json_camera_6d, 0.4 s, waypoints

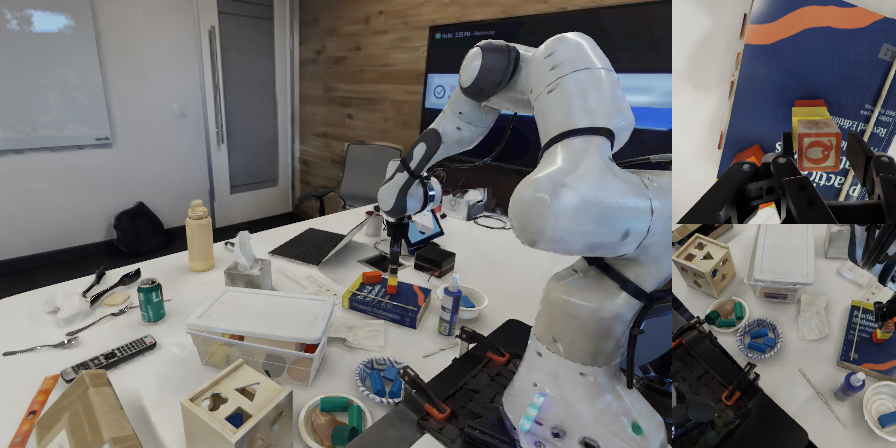R 184 136 1187, -1 93 38, -18 37 -91, 42. Camera 667, 4 -94 -35
{"arm": {"position": [0.184, 0.136, 1.187], "rotation": [0.984, 0.075, -0.163, -0.180, 0.371, -0.911], "gripper": 0.042}}

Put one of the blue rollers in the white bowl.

{"arm": {"position": [0.177, 0.103, 1.125], "rotation": [0.965, 0.102, -0.243, -0.264, 0.358, -0.895], "gripper": 0.042}}
